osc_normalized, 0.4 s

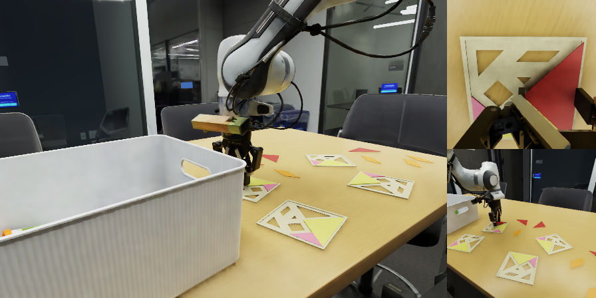R 588 207 17, 0 1 -100, 90 44 1, 59. Camera 26 535 273, 86 -45 -26, -47 -88 -2

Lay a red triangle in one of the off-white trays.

[0.004, 0.002, -0.004, -0.013, 0.004, 0.015, 0.58]
